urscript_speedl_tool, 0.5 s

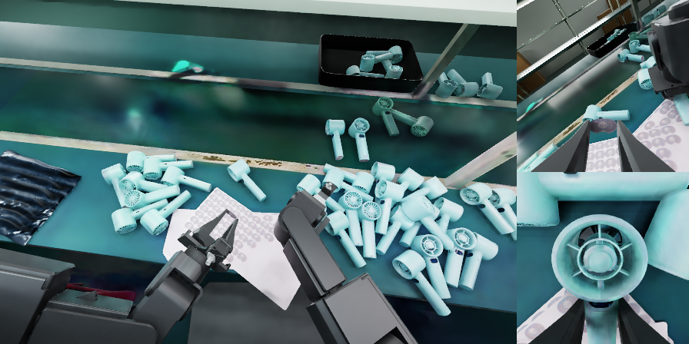R 128 624 200, 15 98 15, 72 -1 -70, 30. L -62 466 156, 49 19 85, 72 46 -52, 27. Base. Camera 657, 0 87 50, 100 0 0

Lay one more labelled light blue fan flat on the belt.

speedl(in_tool([-0.005, -0.013, -0.048, 0.10, -0.07, 0.02]), a=5) # right
rq_move(255) # right
speedl(in_tool([0.000, 0.000, 0.000, 0.00, 0.00, 0.00]), a=5) # left
rq_move(195) # left
set_base([0.000, 0.000, 0.000])
